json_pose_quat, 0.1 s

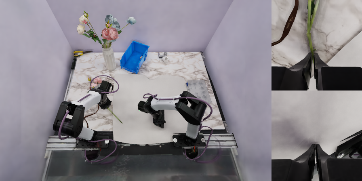R 99 -146 15, -6 -44 -90, -7 -89 44, 0. L 237 236 22, 26 13 -96, 61 -79 6, 2. Camera -165 45 970, 49 -2 -87, -2 -100 1
{"right": {"position": [0.099, -0.146, 0.015], "rotation": [0.226, 0.973, -0.042, -0.022], "gripper": 0.000}, "left": {"position": [0.237, 0.236, 0.022], "rotation": [0.018, -0.936, -0.321, -0.144], "gripper": 0.002}}

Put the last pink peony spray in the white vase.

{"right": {"position": [0.108, -0.131, -0.012], "rotation": [0.197, 0.979, -0.054, -0.003]}, "left": {"position": [0.238, 0.243, 0.020], "rotation": [0.083, -0.909, -0.382, -0.144], "gripper": 0.000}}
